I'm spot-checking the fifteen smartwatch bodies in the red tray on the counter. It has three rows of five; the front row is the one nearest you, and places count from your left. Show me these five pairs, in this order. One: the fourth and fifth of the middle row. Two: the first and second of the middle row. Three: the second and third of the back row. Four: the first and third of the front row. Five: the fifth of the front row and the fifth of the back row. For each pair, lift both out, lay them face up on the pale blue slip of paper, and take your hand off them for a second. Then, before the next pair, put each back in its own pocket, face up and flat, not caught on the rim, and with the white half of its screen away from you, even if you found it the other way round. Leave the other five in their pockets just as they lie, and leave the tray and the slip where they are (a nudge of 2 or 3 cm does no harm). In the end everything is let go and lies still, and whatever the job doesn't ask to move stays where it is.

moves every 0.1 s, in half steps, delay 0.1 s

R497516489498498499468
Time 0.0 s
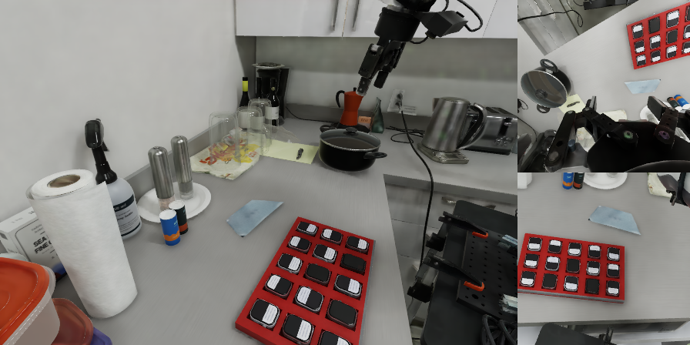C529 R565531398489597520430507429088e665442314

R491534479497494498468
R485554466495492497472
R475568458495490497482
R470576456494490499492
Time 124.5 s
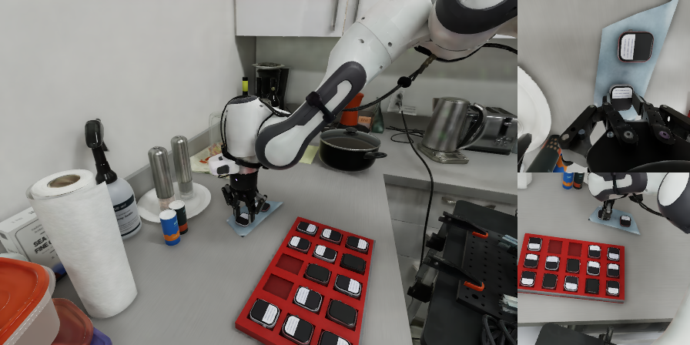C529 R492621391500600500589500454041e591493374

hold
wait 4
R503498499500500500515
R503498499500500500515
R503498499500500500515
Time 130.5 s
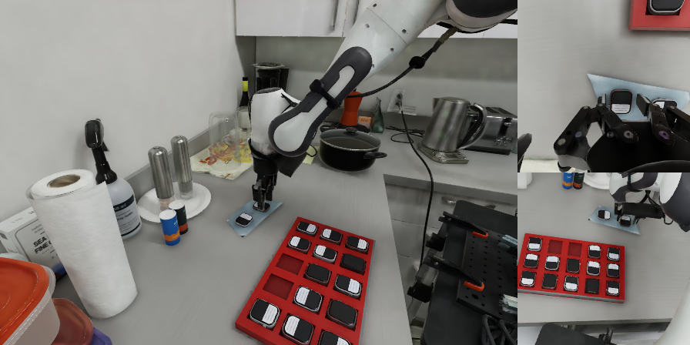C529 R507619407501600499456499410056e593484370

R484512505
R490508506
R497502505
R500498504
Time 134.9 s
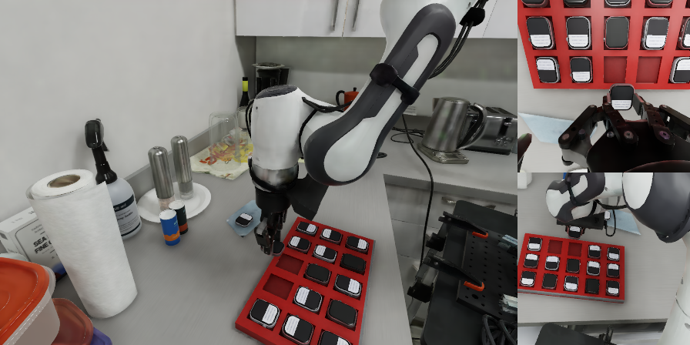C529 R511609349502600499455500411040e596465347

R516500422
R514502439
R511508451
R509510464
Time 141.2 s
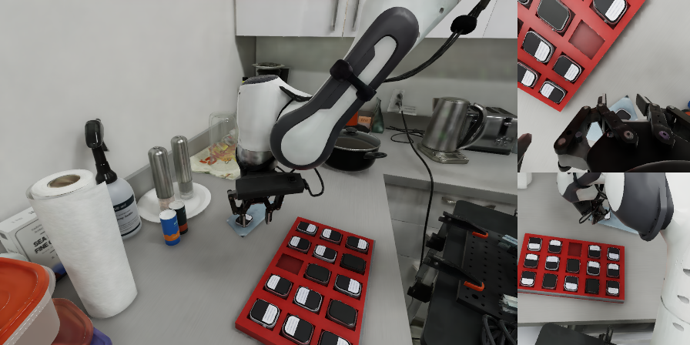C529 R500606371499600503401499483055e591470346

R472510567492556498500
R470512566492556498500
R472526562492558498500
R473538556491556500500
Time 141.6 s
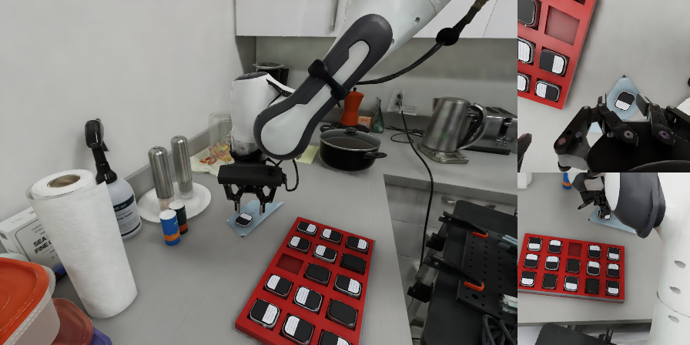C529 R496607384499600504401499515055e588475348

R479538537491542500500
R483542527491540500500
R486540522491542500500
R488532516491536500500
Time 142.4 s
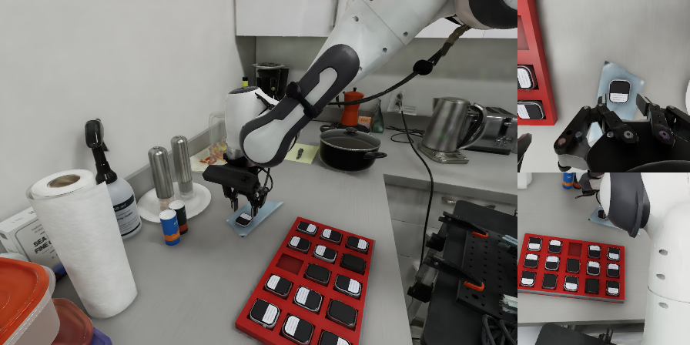C529 R492616392500600504410498544055e583484351

R498522495491504500500
R498520495491504500500
R498520495491504500500
R498520495493504501500
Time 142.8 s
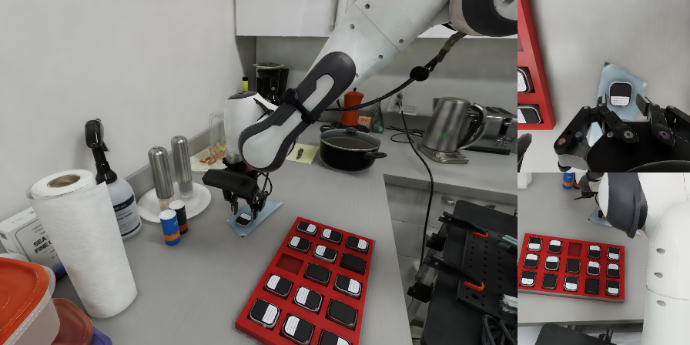C529 R492619392500600503410499544055e582486351

R498520495493504501500
R498514495493504501500
R497510496493504501500
R496506495492502502500
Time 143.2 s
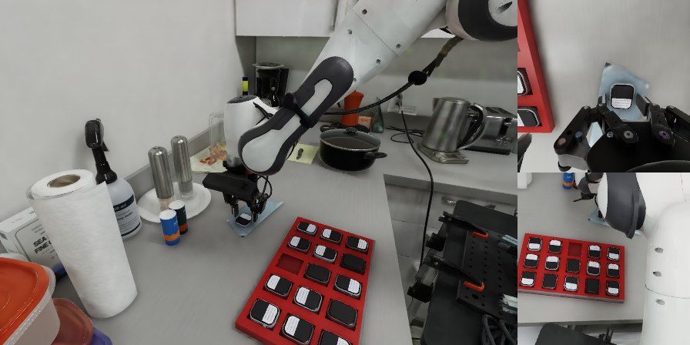C529 R493620391501600503410500544055e581488351

R497506496492502502500
R498506495492502502500
R498506495492502502500
R499504497495502502500
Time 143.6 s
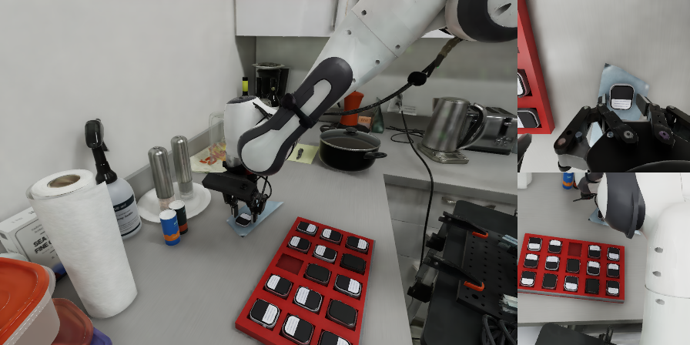C529 R492621391501600502411500546055e581488351

hold
hold
hold
hold
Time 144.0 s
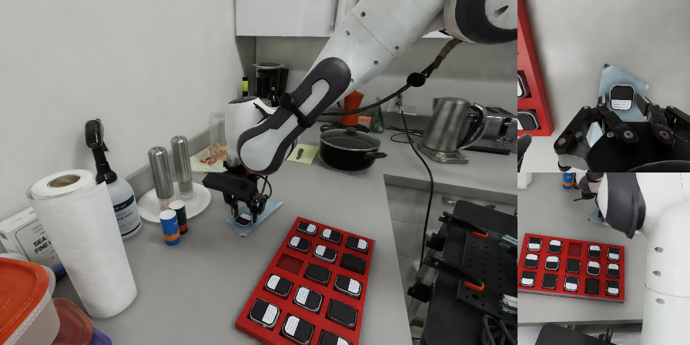C529 R492621391500600501411500546055e581488352

R498500495
R500500496
hold
hold
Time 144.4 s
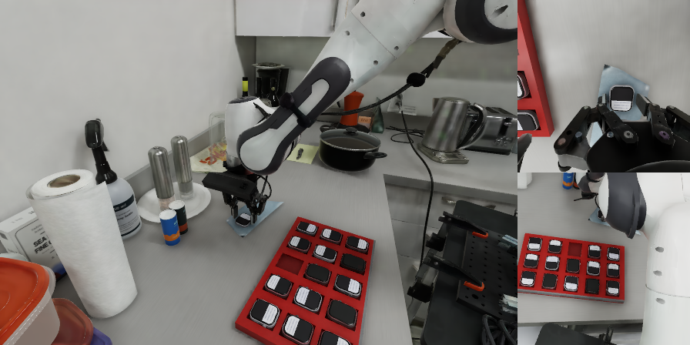C529 R492621391500600500411500546055e581488352

hold
hold
R500500500500500500460
R500502500498500499460
R500502500500500500460
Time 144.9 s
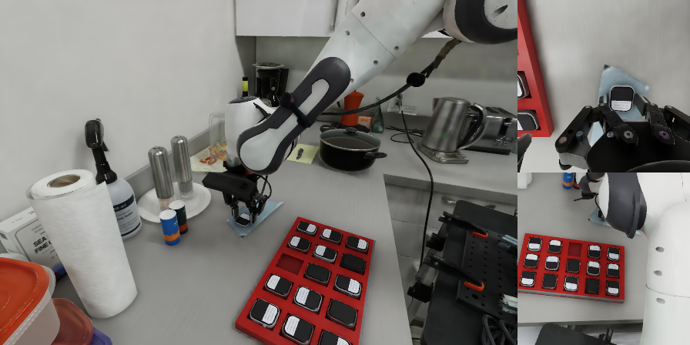C529 R492621391500600500411500546046e581488352

R500502500500500500460
R500502500500500500460
R500502500500500500460
R500492500
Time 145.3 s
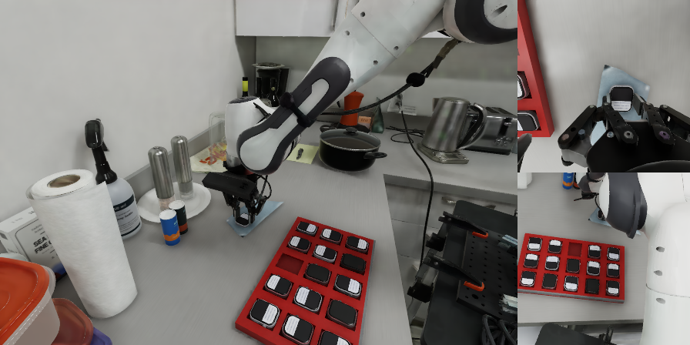C529 R492621391500600500411500546041e581488352

R500482500
R500462500
R500440500
R509432489501482498490
R518432480501466498490
R533438466501454498490
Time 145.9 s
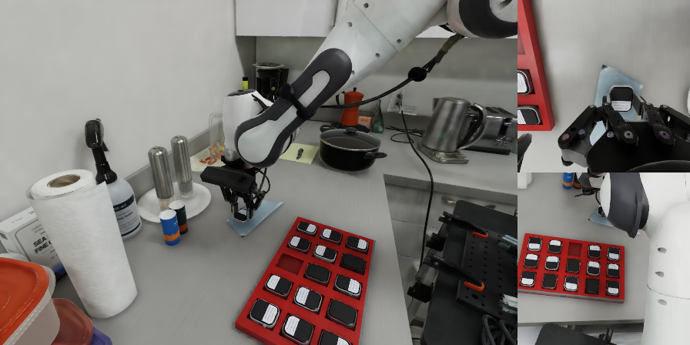C529 R491616391499600500409500542041e582486352

R548446456501448498490
R559456448502446497490
R565462445504444497490
R566470443504444500490
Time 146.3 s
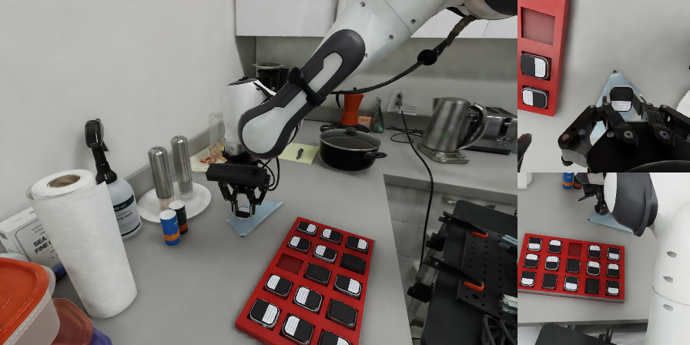C529 R493611385500600498402501518041e585480351

R565476442503444502490
R565482442503444502490
R566484443505442503490
R565484445504442505490
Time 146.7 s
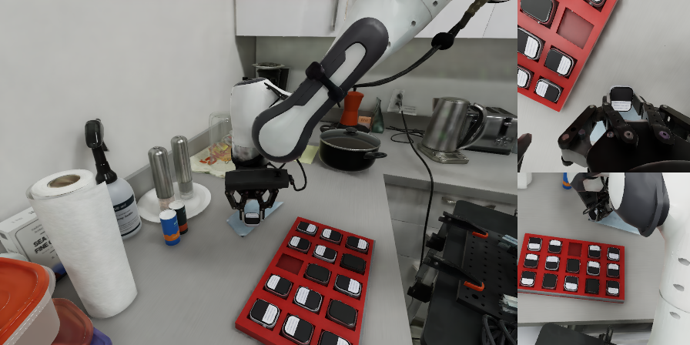C529 R499609376502600498401502490041e589474349

R564482444504442505490
R564482444504444505490
R563480446504444505490
R563482446504444505490
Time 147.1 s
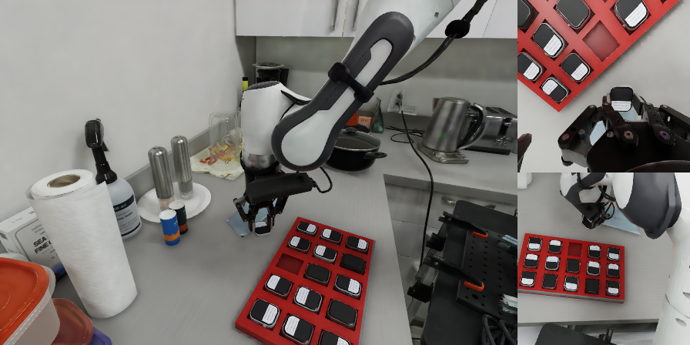C529 R505610368502600498407501462041e592470348

R564482447504442505490
R564484447504442505490
R563486448504442505490
R561494449504442505490
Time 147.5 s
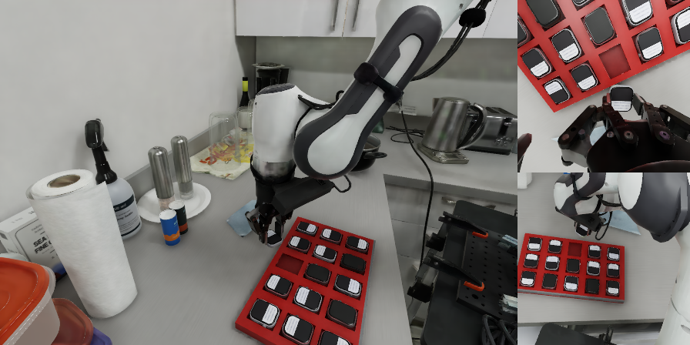C529 R512609358502600498424500435041e595466347

R556500453504446505490
R546500466504460505490
R542504473504462505490
R537504479504462505490
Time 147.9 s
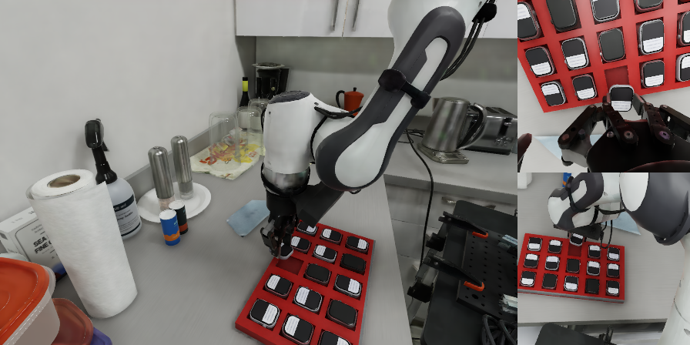C529 R517612351502600498441500419041e597464346

R533502482503462504490
R527504488503474504490
R521506496502484505490
R517510498503492506490
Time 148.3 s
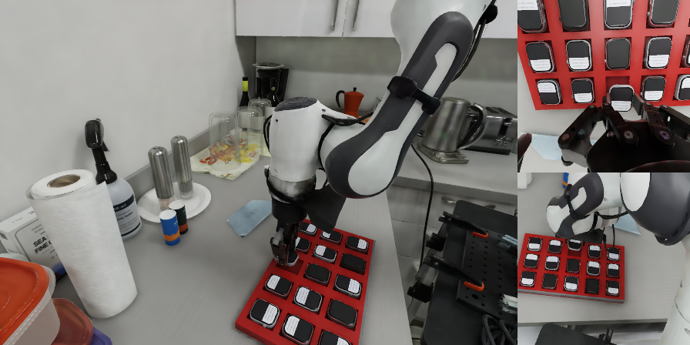C529 R519613349503600499453500412041e597464347

R514512499503494506490
R513514498503496504490
R512516500
R511512501
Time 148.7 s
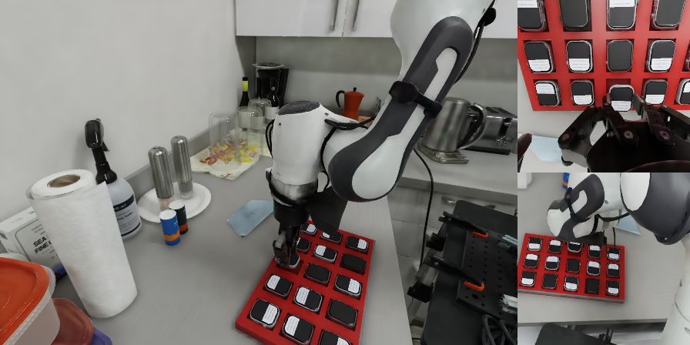C529 R520615349502600499454500411041e596464347

R508508502503498506490
R505504503503498506490
R507502504504498505490
R509500505504498505490
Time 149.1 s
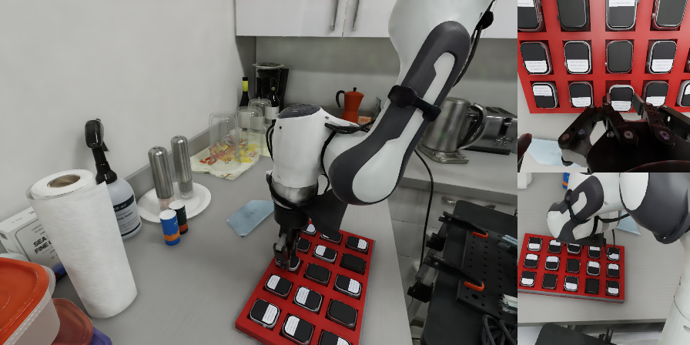C529 R520616349502600498454499411041e596465347

R509500505504498505490
R510500503
R510500503
R506496501
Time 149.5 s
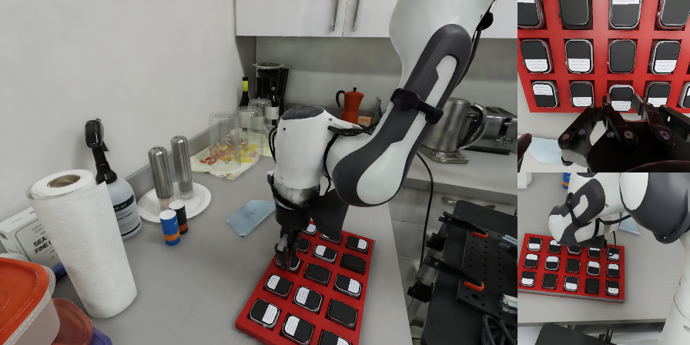C529 R520617349500600499455500411041e596465347

R503494499
R501492498
R501492498
R501494498
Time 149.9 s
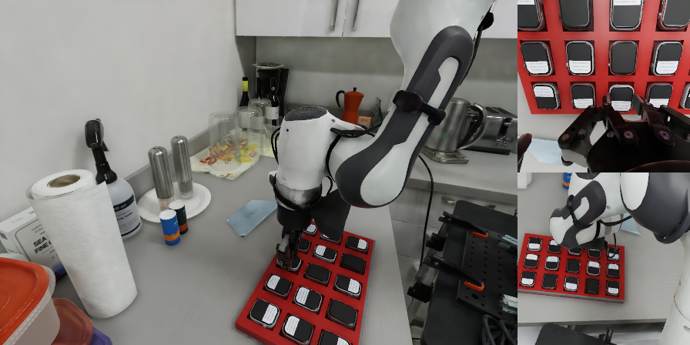C529 R521616349500600500455500411041e596465347

R501496498
hold
hold
hold
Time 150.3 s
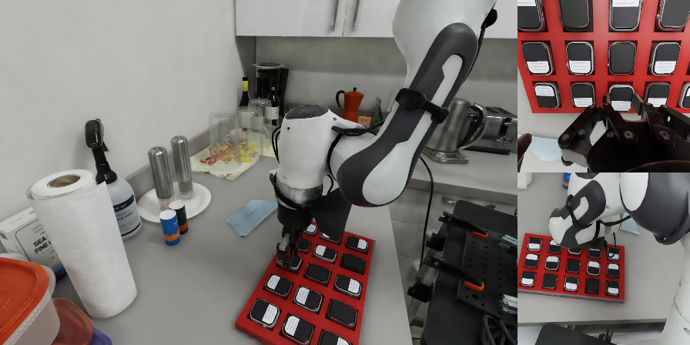C529 R521616349500600500455500411041e596464347

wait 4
R502504501e497504501
R503512499e495508502
R503516499e492510502
R501516498e492510502
R498514499
R497512498
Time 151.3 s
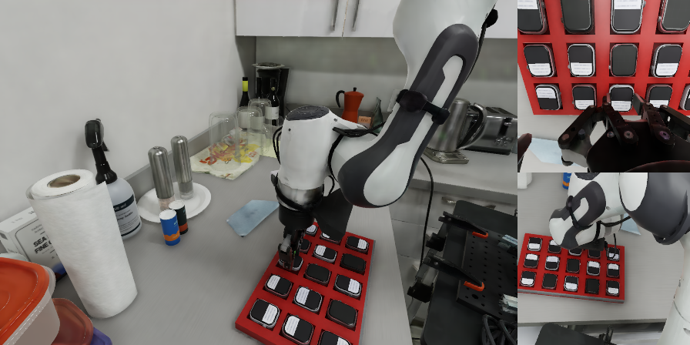C529 R522616349500600500455500411041e596464346

R496512500
R496512500
R494512499
R493508501
R491506500
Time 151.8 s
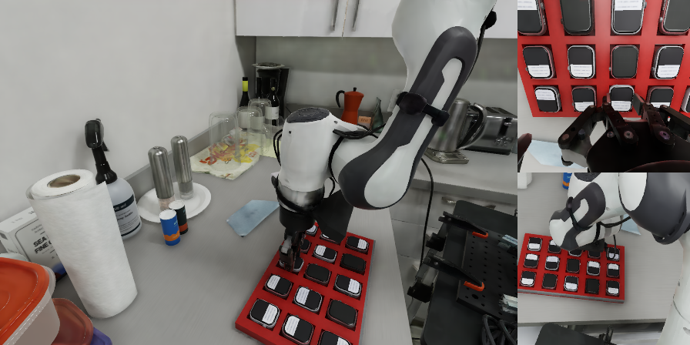C529 R522617349501600500455501411041e596465347

R493506501
R493506501
R495504502
R495500502
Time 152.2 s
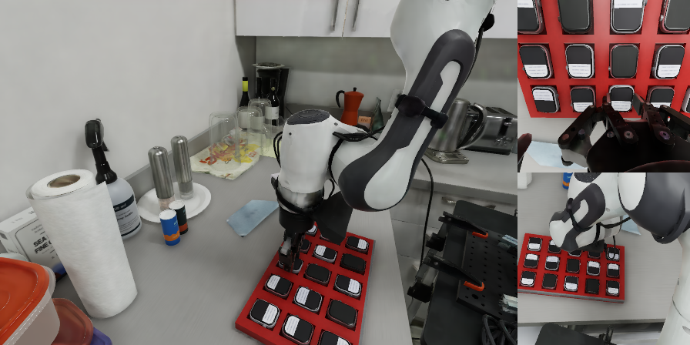C529 R522618349500600500455500411041e596465347

hold
hold
hold
hold
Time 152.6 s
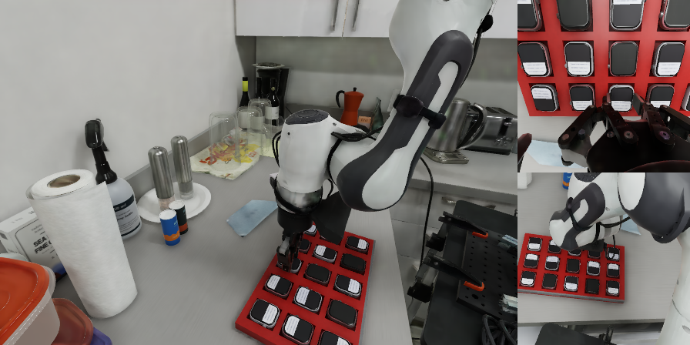C529 R521618349500600500455500411041e595466347

hold
R503498499499500497515
R504496500499500497515
R504496500499500497515
R505496498499500497508
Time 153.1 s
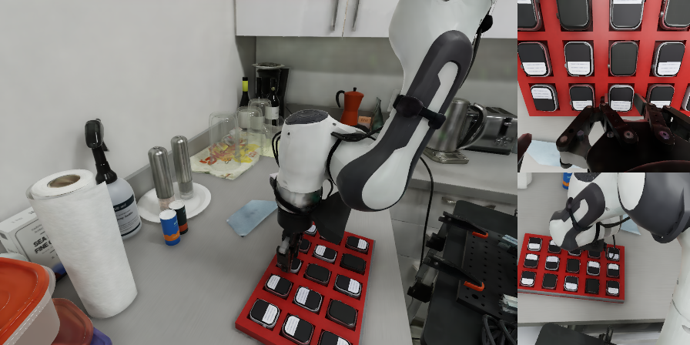C529 R521618349500600500455500411056e595466347

R504486500
R504476500
R503456499
R505436498
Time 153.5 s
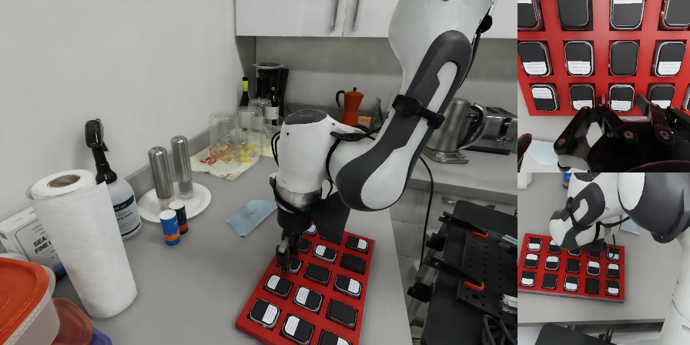C529 R520618350500600500455500411056e596465347

R513432477
R521436459
R534448436
R547460421
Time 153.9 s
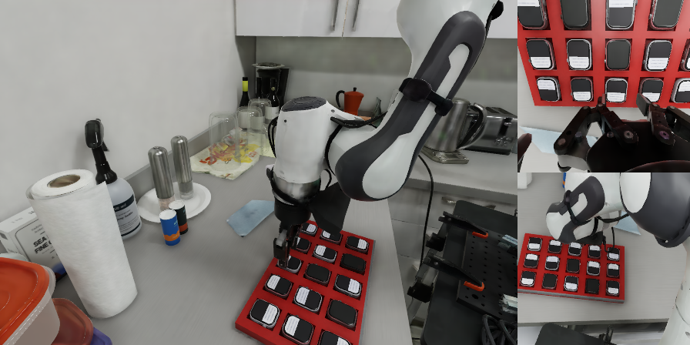C529 R519611346500600501456501410056e598462345

R552470412
R554476409
R551478409
R549480413
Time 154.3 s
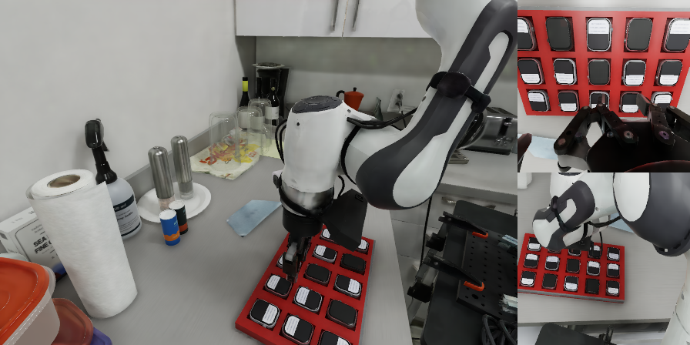C529 R523610334501600501456501410056e600459340

R546480414
R545480415
R544482414
R543482416
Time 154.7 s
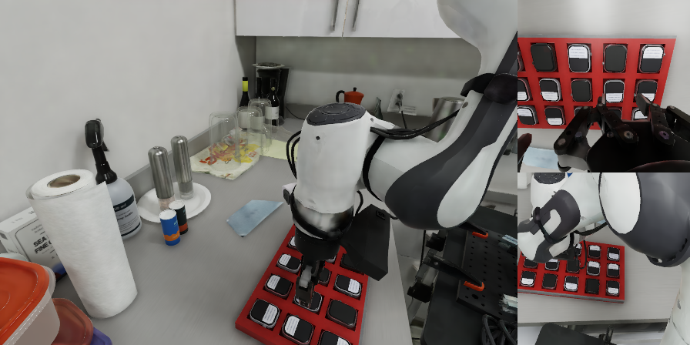C529 R527609323502600501456502410056e601458336

R542490418
R540496424
R535496446
R531504458
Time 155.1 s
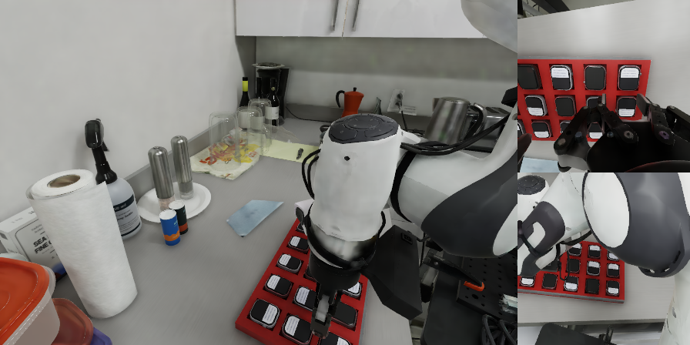C529 R532610309502600500455501411056e601457331

R526508466
R522510473
R517518482
R514522492
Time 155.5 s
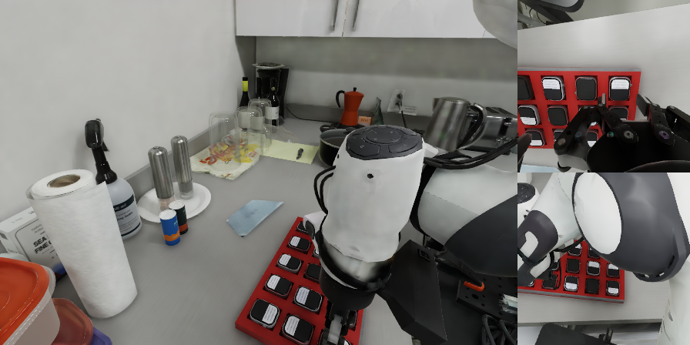C529 R534611305502600500455501411056e601458329

R510522499
R508518502
R506516501
R504514500
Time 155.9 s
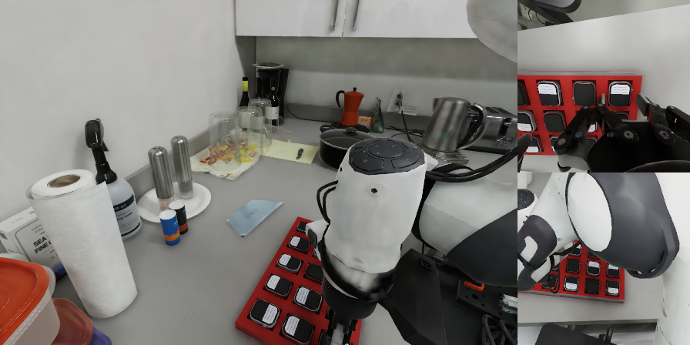C529 R535615304502600500455501411056e599459328

R504514497
R502512497
R501512498
R499508497
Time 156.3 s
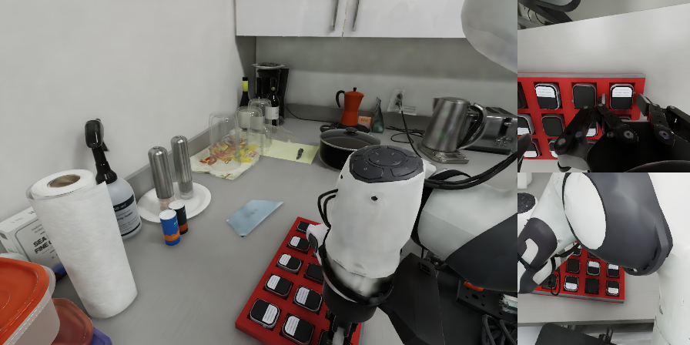C529 R535617304502600500455501411056e598460328

R498504499
hold
R497498498
R497498498
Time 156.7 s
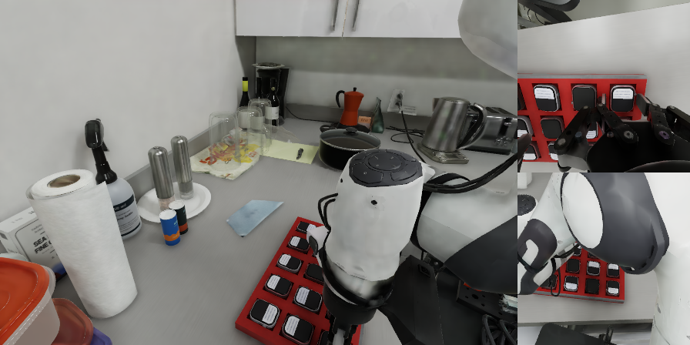C529 R535618304502600500455501411056e597461328

R497498496
hold
hold
hold
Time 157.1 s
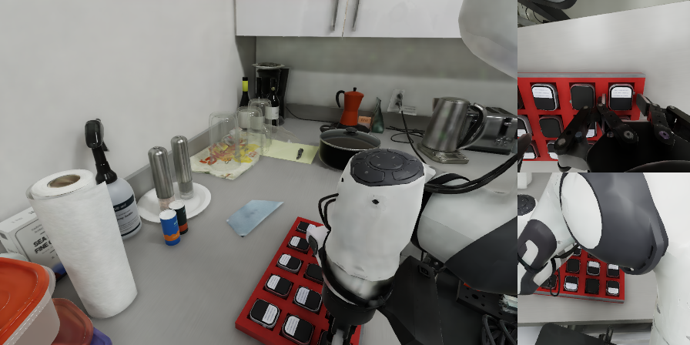C529 R535618304501600500455500411056e597461328

R503500502
R505500503
R505500503
R504500500
R504498500
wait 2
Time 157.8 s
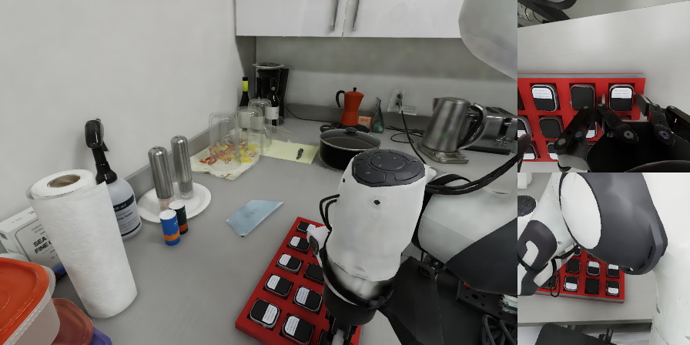C529 R535618304501600500455500411056e597461328

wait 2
R500498500502500501460
R500500500502500501460
R500500500500500500460
R500500500500500500460
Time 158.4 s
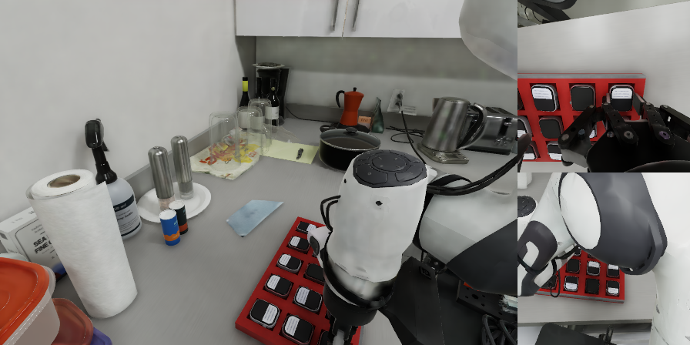C529 R535618304500600500455500411041e597461328

R501500503500500500460
R501500503500500500460
R501490503500500500460
R501480503
